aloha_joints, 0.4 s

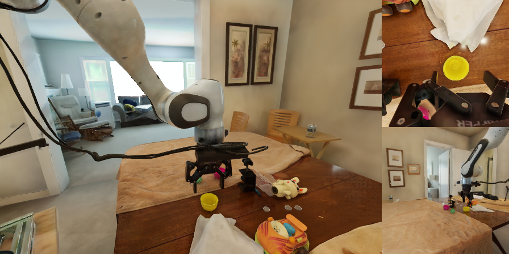R joints -10 19 -6 -125 -2 142 -74, 532 -155 72, -3 -3 -100, -87 50 1, 89. Camera 204 -451 405, 63 73 -26, 75 -66 -2
[-0.178, 0.331, -0.096, -2.182, -0.029, 2.486, -1.283, 1.00]

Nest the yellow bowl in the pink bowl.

[-0.218, 0.375, -0.068, -2.190, 0.040, 2.558, -1.347, 1.00]
